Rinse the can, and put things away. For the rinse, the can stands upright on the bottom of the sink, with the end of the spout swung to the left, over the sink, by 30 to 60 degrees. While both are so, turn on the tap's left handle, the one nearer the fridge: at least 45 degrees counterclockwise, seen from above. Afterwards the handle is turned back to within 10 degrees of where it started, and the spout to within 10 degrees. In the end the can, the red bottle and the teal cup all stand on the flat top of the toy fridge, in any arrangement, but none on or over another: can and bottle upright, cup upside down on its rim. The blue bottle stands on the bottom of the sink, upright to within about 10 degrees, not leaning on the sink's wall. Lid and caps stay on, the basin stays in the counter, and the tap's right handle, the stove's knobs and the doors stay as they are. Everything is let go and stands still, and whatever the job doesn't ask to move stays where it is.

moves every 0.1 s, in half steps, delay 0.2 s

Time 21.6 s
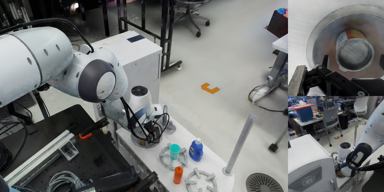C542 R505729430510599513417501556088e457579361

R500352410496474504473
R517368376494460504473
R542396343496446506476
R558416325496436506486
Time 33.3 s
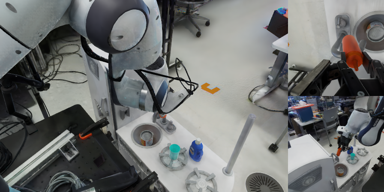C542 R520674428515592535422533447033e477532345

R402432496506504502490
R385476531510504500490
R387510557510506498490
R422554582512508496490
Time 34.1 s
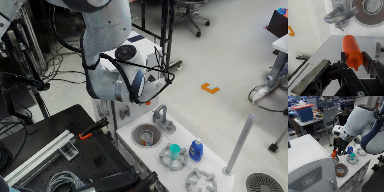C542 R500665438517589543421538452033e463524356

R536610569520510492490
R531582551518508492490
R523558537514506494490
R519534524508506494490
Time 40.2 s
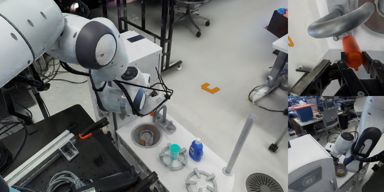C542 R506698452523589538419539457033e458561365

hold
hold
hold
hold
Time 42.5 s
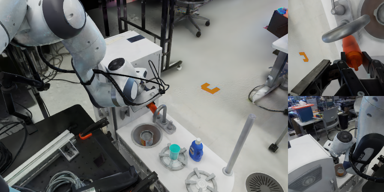C542 R509690446539588527417546469033e440554374

R520542496496506502490
R512534502498504504490
R506528506500502506490
R496524510504498510490
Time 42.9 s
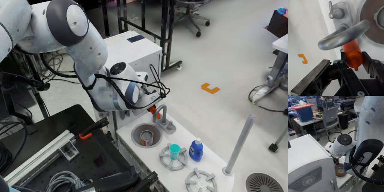C542 R510695446539588527417547468033e441558373

R488522514506496514490
R486518514506492514490
R488514514506490514490
R490510512506490512490
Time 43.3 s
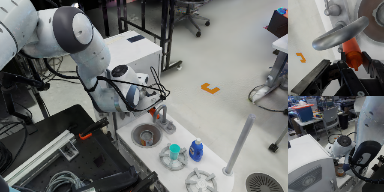C542 R509699448536589529416544468033e444561372

R490508512506490510490
R494504508506492508490
R496502506504496506490
R496500504
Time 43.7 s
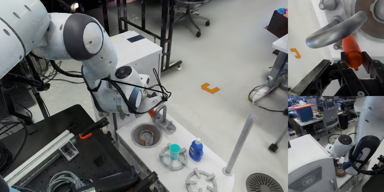C542 R507700449531590532415541466033e449562370

R496500502
R496500502
hold
hold
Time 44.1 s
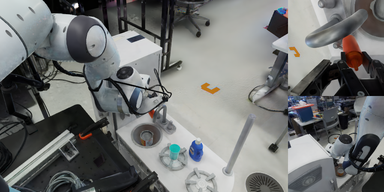C542 R507700450529590533415540466033e451562369

hold
hold
hold
hold
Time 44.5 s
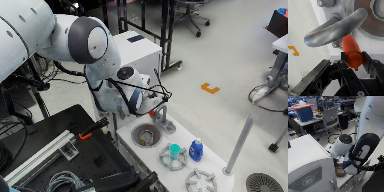C542 R507700450528590534415539465033e452562368

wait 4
R498498492
R498498484
R493480476
R487464466
R487430452494492502490
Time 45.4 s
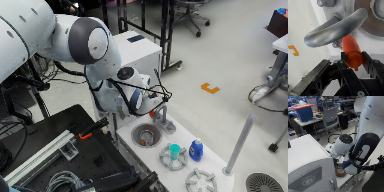C542 R507700450528590534415540465033e453561368

R489402440490484506490
R496384432486476510490
R500378426486472512490
R508404418484470512490
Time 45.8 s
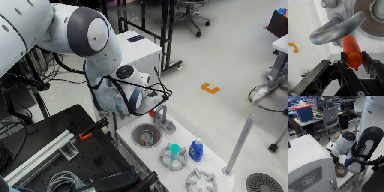C542 R506694447527590536417540462033e455554367

R510434414482468510490
R512466420482468508490
R514486428484466506490
R513498442484468504490
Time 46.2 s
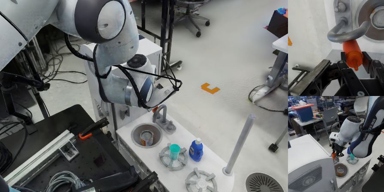C542 R511681440519592535422536448033e467540358

R515500452486472504490
R511500462488478504490
R509498472490482502490
R502500482490488502490
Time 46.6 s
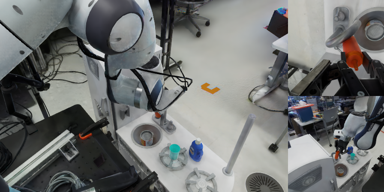C542 R515680433513593534430532436033e476537349

R498500486492492502490
R494502490492496502490
R494502492492498502490
R496502490492498500490
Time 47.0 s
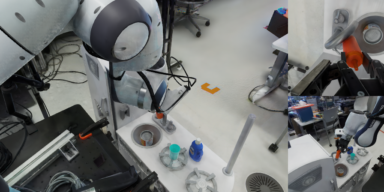C542 R516680431510594533434532432033e479537345

R496502490492498500490
R498502490494500500490
R500500492
R500498496
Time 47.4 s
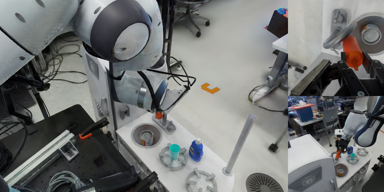C542 R516680431510594532435530430033e479537345

R500496498
hold
hold
hold
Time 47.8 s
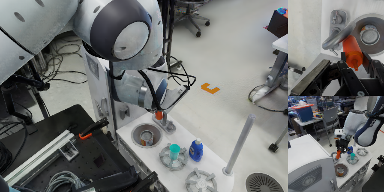C542 R516680430509595531435529430033e479537345

hold
hold
hold
hold
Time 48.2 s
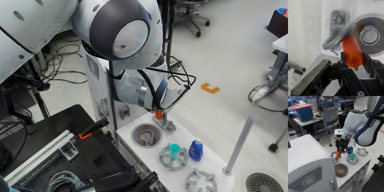C542 R516680430510595530434529431033e479536346

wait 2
R492488498
R486476498
R470438499
R456404503500502502490
R444358507498508504490
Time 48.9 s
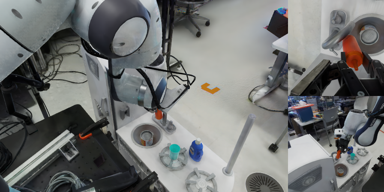C542 R515679430510595530434529430033e478534346

R438324509494514506490
R440304511490522510490
R444294509488528514490
R446292511488532516490
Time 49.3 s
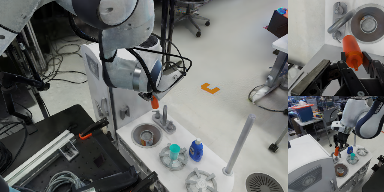C542 R510661433510595530431528433033e472520344

R448298511488532516490
R440308519488532516490
R433318530488534518490
R411346556490534518490
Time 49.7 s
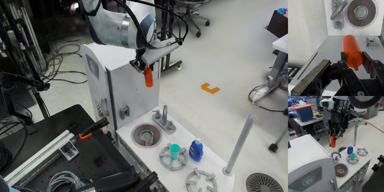C542 R504633438509597523421521442033e462501338

R394370584490532518490
R373416613492528516490
R359454633494524516490
R361490637496522514490
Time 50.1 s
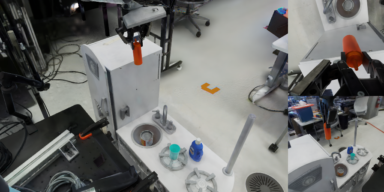C542 R490605445506599514410512458033e450490334

R371512639496518514490
R401534624496514512490
R427548612496512510490
R460566587498508508490
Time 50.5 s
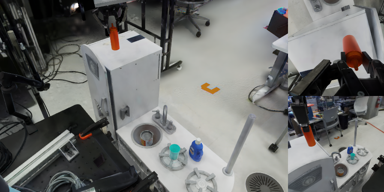C542 R467599461503599511406507468033e444492342

R482578568498506506490
R499572548500504506490
R507562536
R509540532
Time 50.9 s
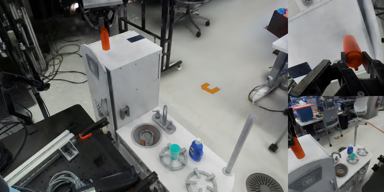C542 R457606469501600509404504472033e443500351

R509524532
R507514532
R505510532
R503510530
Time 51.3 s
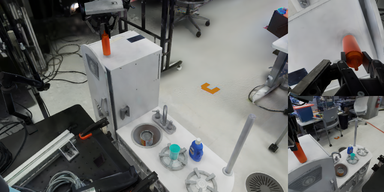C542 R458612470500600507404502473033e444503353

R503512530
R503512526
R502512520
R502508512
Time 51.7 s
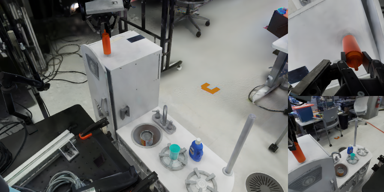C542 R458612472500600509404502473033e444504354

R500502506
R498496502
R498494498
R498494496
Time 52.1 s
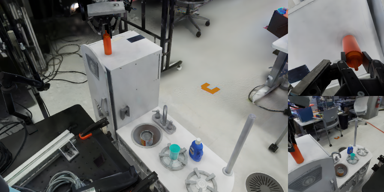C542 R459614474500600510404502474033e445506356

R498496494
R498498494
R498498494
R500498494
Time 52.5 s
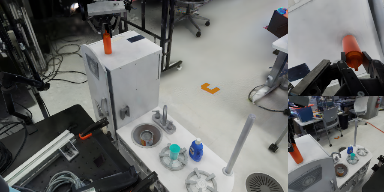C542 R459613475499599510404502473033e445506356

R500498494
R500498494
R500498494
R500498494
R500498494
R500498494
R500498494
R500498494
R498498494498500500527
R498498494498500500527
R498498494498500500527
R498500496498500500520
R498500496498500500511
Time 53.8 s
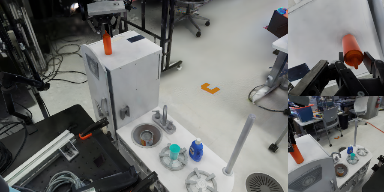C542 R459613474500599510404502473044e445506355

hold
hold
hold
hold
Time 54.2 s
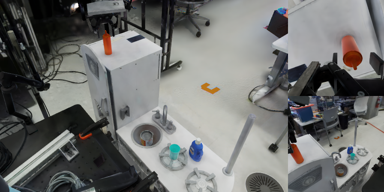C542 R458613474500600509404502472060e445506355

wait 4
R500486502
R500472502
R512444492502502500528
R522422485502506500528
R555432455502516502526
R582452428502524502517
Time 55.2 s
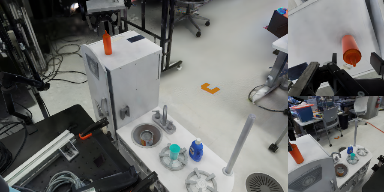C542 R459609473500600509404503473066e445504354

R612484397502532502507
R631506377504538502500
R639528371506544500500
R639542371508548500500
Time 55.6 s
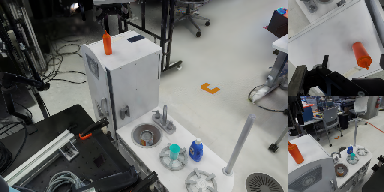C542 R472602464500600509401502483088e446498347

R623572381508550498500
R607598392510550498500
R574636418510546498500
R549662437510542500500
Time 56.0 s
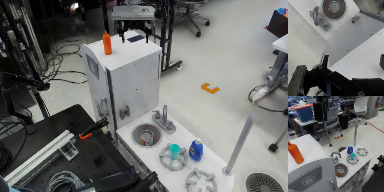C542 R492607446502600509400502502088e450493339

R523684465510536500500
R510700486508532500500
R504708498508530498500
R504712506506528496500
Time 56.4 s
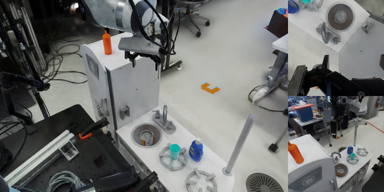C542 R502627432504599510403501524088e455496339

R506712508506528494500
R512712510506528494500
R516712514508526494500
R518714516508526494500
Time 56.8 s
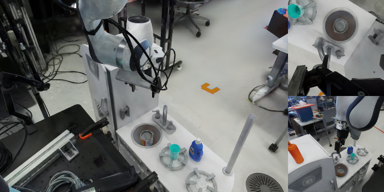C542 R500656427504599511407500538088e460510349

R522706519508524494500
R521698523508522494500
R523670531508516492500
R523646535508512492500
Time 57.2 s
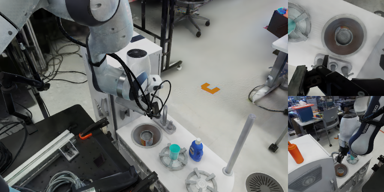C542 R500688423505599510414499550088e463533359

R523610539506508492500
R521582537506506494500
R519552532506504494500
R515534526506502494500
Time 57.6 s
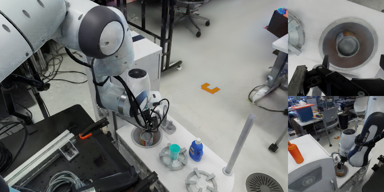C542 R501707424506599511416500555088e464551362

R512522520504502496500
R508518516
R506518514
R504520512
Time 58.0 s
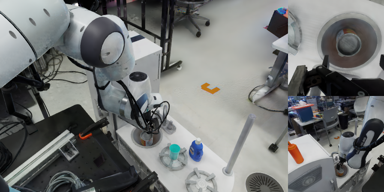C542 R503710426507599512417500555088e464556362

R502518508
R502514506
R502508504
R504502504
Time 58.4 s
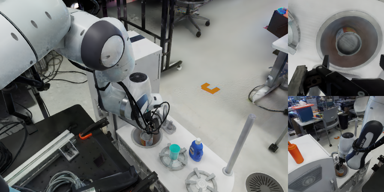C542 R503711427508599512417500556088e463558362

R504498502
R504496500
R502496498
hold
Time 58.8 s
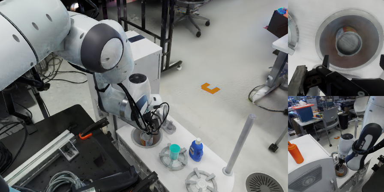C542 R503713428509599513417500556088e463560363

R498498498
R496498498
R496498498
R496498498
R496498498
R496498498
R496498498
R496498498
R498498498
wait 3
R500510500
R500524502
R502556504
R506586508
R510608514
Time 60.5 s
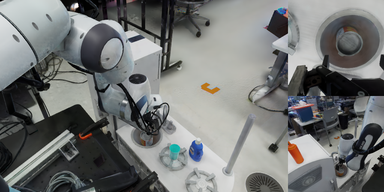C542 R503713427509599513417500556088e463561362

R512620518500500498500
R514604520
R516584520
R514554520
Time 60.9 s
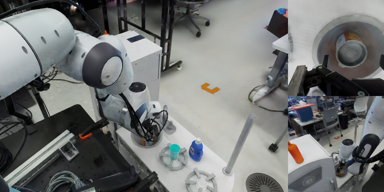C542 R503724427509599513417500556088e462571361

R514534518
R512520514
R508514512
R506512508
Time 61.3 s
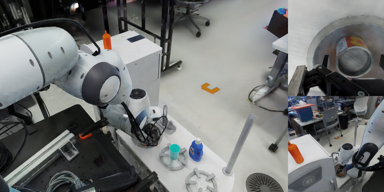C542 R504731428510599514417500556088e460581359

R504514504
R504510506
R506506508
R506500508
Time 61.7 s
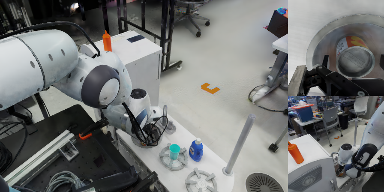C542 R504733428509599512418501557088e459583359

R506498508
R504496504
hold
hold
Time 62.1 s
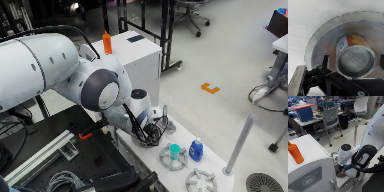C542 R504733429510599513417501556088e459585358

hold
hold
hold
hold
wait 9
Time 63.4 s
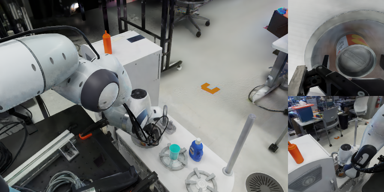C542 R504733429510599513417501556088e459585358

hold
R500496500500500500460
R500496500500500500460
R500496502500500500460
R500498502500500500460
R500498500500500500460
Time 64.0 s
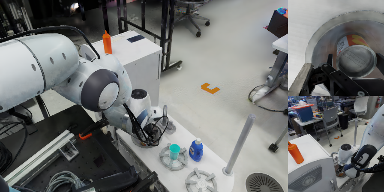C542 R505733429509599513417501556070e459585358

R500500500500500500460
R500500500500500500460
hold
hold
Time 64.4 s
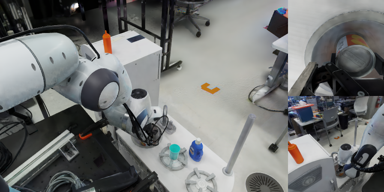C542 R504733429509599513417501556065e459584358

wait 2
R498486498
R498472496
R492430490
R490394486
R485348478
R479312469
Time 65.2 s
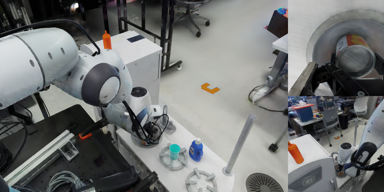C542 R504729429509599513417500556065e460578360

R479288469
R477276469494498500490
R479272475494498500490
R478276481494496502490
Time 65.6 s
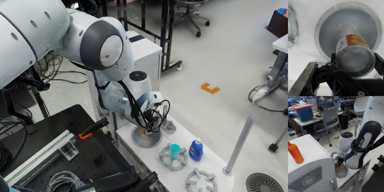C542 R504706430509598515417500556065e462554362

R480282484492496502490
R482286488492496504490
R486288492492496502490
R488290494494496502490
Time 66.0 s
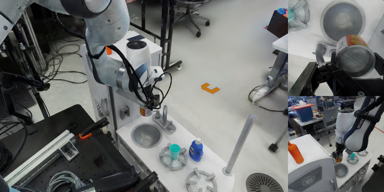C542 R503674431509599514416500554065e459526359

R490292502494496502490
R490294510494496504490
R481306542496496504490
R470318569496496504490
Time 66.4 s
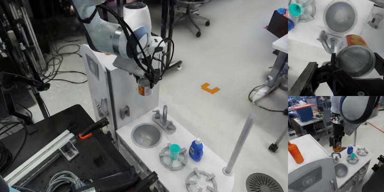C542 R502643433508599512415501552065e453504349

R455360613
R446396651498498502490
R438446683
R435486701498502502490
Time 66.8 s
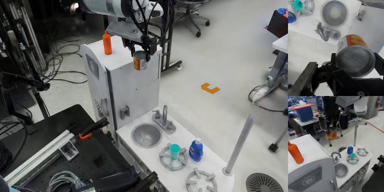C542 R496616441506599510413500549065e446494343

R441514705
R451532705
R468544683498504498490
R480548662
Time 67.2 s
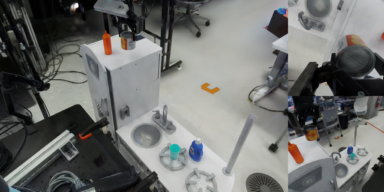C542 R482609464504599510412499547065e443501352

R499562622498506496490
R512572592500506494490
R521568562500506494490
R523560543500506492490
